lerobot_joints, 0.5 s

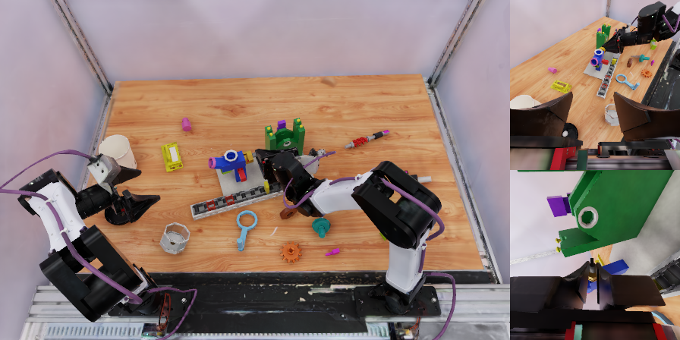R joints 46 107 48 34 27 103, 379 23 107, 89 28 -37, -36 -10 -93, 12. L joints 43 72 53 -87 78 106, 227 296 216, 62 -76 -21, -77 -63 0, 85. Camera -179 3 955, 51 4 -86, 1 -100 -4
{"right_j1.pos": 46.0, "right_j2.pos": 107.2, "right_j3.pos": 48.5, "right_j4.pos": 33.8, "right_j5.pos": 26.5, "right_j6.pos": 102.6, "right_grip.pos": 14, "left_j1.pos": 42.5, "left_j2.pos": 71.5, "left_j3.pos": 52.9, "left_j4.pos": -86.8, "left_j5.pos": 77.7, "left_j6.pos": 105.8, "left_grip.pos": 99}

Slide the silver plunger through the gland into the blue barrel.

{"right_j1.pos": 46.6, "right_j2.pos": 107.8, "right_j3.pos": 49.1, "right_j4.pos": 33.8, "right_j5.pos": 27.3, "right_j6.pos": 102.4, "right_grip.pos": 0, "left_j1.pos": 42.5, "left_j2.pos": 71.5, "left_j3.pos": 52.9, "left_j4.pos": -86.8, "left_j5.pos": 77.7, "left_j6.pos": 105.8, "left_grip.pos": 100}
